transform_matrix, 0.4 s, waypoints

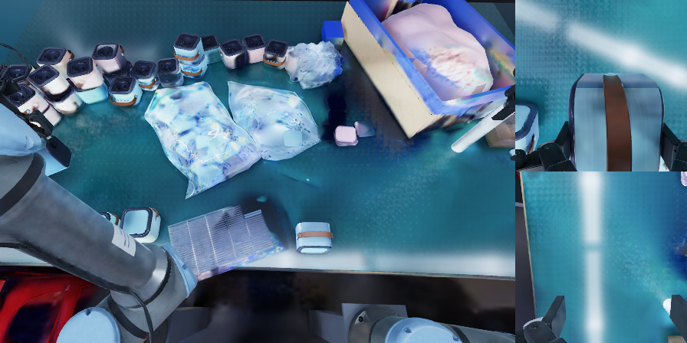R 379 -479 333, 0 0 -100, 100 0 0, 88. L 434 609 154, -24 -20 -95, 42 -90 8, 71. Camera 78 -3 766, 45 2 -89, 3 -100 -1
right matrix: -0.002 1.000 0.003 0.379 1.000 0.002 0.000 -0.479 0.000 0.003 -1.000 0.333; gripper: 0.088
left matrix: 0.875 0.420 -0.239 0.434 0.379 -0.903 -0.200 0.609 -0.300 0.085 -0.950 0.154; gripper: 0.071

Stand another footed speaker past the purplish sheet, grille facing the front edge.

right matrix: -0.001 1.000 0.005 0.379 1.000 0.001 0.000 -0.479 0.000 0.005 -1.000 0.333
left matrix: 0.785 0.341 -0.517 0.422 0.097 -0.892 -0.442 0.485 -0.612 0.297 -0.733 0.214; gripper: 0.045
